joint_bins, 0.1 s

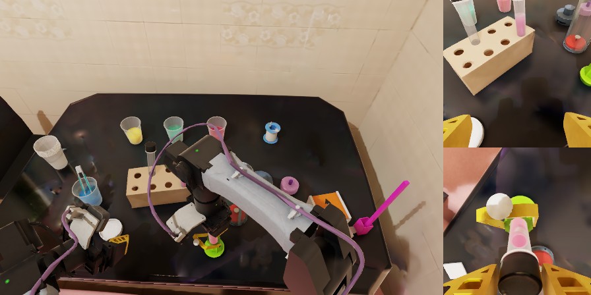R joints 49 110 105 -88 -2 -85, 225 14 157, -6 -3 -100, 73 68 -7, 30. L joints 42 35 34 -60 56 56, 189 235 173, 75 -43 -50, -50 -86 -1, 68. Camera -61 -31 788, 64 4 -77, 7 -100 0

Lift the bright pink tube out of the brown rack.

128 128 125 131 128 128 0 128 128 128 128 128 128 187
